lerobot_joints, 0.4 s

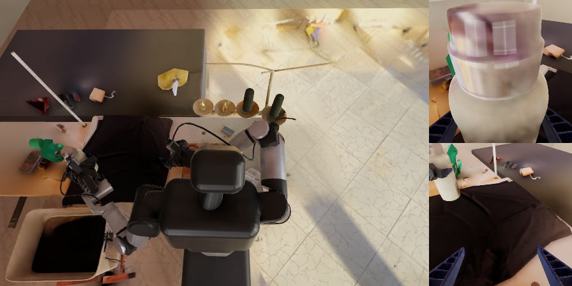R joints -105 -26 98 -119 -3 50 15, 320 237 246, 43 82 -37, 89 -46 0, 91. L joints 13 20 48 -102 24 26 83, 294 709 188, 70 68 -21, 69 -72 -1, 89. Camera -168 -32 1278, 46 2 -89, 2 -100 -2
{"right_j1.pos": -105.3, "right_j2.pos": -26.4, "right_j3.pos": 98.2, "right_j4.pos": -118.9, "right_j5.pos": -2.9, "right_j6.pos": 49.6, "right_j7.pos": 14.7, "right_grip.pos": 88, "left_j1.pos": 12.9, "left_j2.pos": 20.5, "left_j3.pos": 47.9, "left_j4.pos": -102.4, "left_j5.pos": 23.6, "left_j6.pos": 25.9, "left_j7.pos": 83.0, "left_grip.pos": 87}

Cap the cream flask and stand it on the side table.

{"right_j1.pos": -105.3, "right_j2.pos": -26.4, "right_j3.pos": 98.2, "right_j4.pos": -118.9, "right_j5.pos": -2.9, "right_j6.pos": 49.6, "right_j7.pos": 14.7, "right_grip.pos": 89, "left_j1.pos": 6.5, "left_j2.pos": 23.1, "left_j3.pos": 53.2, "left_j4.pos": -93.8, "left_j5.pos": 18.5, "left_j6.pos": 26.4, "left_j7.pos": 82.0, "left_grip.pos": 47}
